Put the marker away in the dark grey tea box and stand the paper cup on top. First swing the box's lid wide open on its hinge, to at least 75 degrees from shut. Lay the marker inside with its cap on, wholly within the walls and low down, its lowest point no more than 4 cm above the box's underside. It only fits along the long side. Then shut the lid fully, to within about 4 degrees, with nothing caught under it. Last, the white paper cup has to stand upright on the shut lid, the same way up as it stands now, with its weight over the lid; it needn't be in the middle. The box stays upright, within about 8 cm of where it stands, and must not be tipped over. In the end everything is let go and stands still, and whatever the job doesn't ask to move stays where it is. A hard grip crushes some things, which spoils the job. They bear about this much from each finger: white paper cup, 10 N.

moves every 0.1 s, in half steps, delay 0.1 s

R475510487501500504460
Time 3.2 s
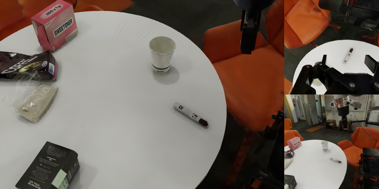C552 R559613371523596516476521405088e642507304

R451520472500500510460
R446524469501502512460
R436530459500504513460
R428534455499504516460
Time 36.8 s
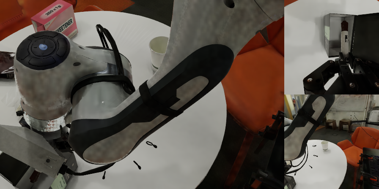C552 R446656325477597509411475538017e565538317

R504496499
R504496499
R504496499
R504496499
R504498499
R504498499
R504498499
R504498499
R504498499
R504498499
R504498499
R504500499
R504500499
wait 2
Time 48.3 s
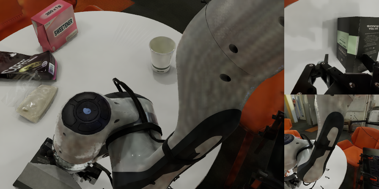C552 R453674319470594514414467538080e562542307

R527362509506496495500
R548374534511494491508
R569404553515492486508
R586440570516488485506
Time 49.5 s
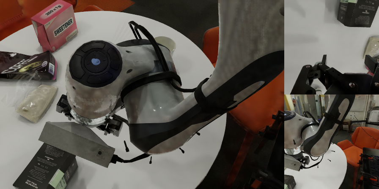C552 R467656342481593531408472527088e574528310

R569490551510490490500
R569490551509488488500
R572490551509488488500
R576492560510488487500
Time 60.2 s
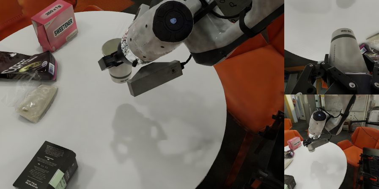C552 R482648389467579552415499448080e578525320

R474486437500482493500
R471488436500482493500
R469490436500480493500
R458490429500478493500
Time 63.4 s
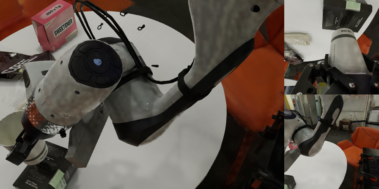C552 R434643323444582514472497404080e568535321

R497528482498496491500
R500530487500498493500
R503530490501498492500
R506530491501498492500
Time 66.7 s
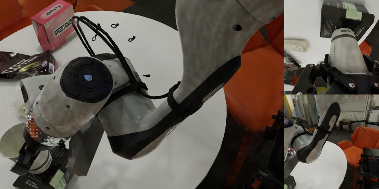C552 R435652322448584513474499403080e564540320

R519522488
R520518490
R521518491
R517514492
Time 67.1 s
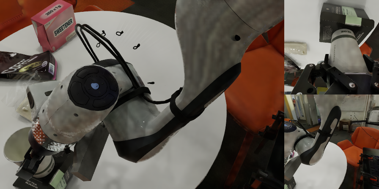C552 R436655321448584513474499403080e563541318

R514510492
R510506493498498501508
R508504494500498503508
R506502495500498503506
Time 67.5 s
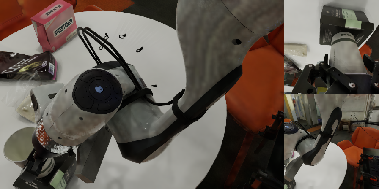C552 R437657321448584513474499403085e563541317

R506502495
R506502495
R506502498
hold
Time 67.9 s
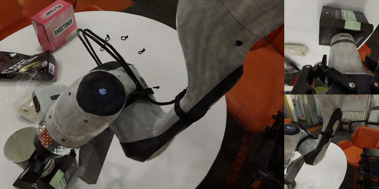C552 R438657320447584513475499403088e563541317

hold
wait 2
R510494497
R519492495
R528492494
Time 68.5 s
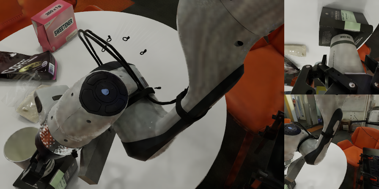C552 R439657320446583512475498403088e564540317

R535490493
R548484491
R559478488
R570460486
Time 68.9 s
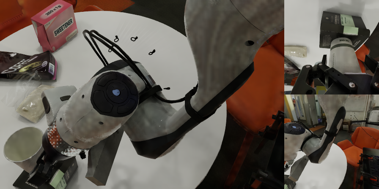C552 R443656319446583512475498403088e566537315

R578442483
R585416483
R588398483
R583398487
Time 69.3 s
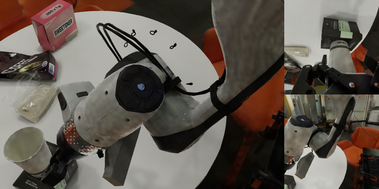C552 R452649316446583512475497403088e573529313

R578408490
R559442495
R540470500504500495500
R521492504504498495500
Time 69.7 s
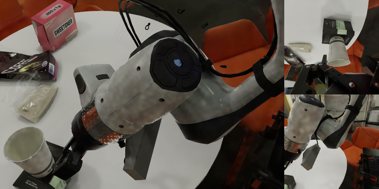C552 R461636314445582512474496403088e585519313

R510502507504498495500
R503504508504498495500
R498502507
R496500505
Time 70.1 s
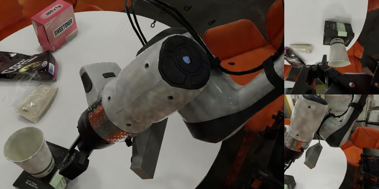C552 R463636314446583512474497403088e587518313

R497498502
R496496501
R496496501
R496496501
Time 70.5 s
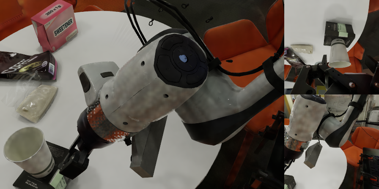C552 R463636314447584512475498403088e587518313

R496498501
R496500501
hold
hold
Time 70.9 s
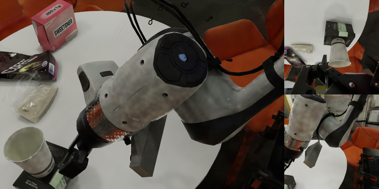C552 R463635314447584512475498403088e587518313

hold
hold
hold
hold
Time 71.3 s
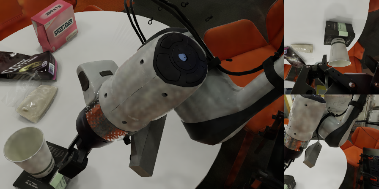C552 R463635314447584512475498403088e587518313

hold
hold
hold
hold
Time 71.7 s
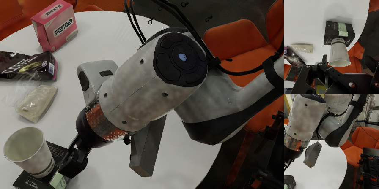C552 R463635314447584512475498403088e587518313

hold
hold
hold
hold
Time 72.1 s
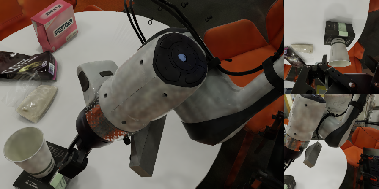C552 R463635314447584512475498403088e587518313

done
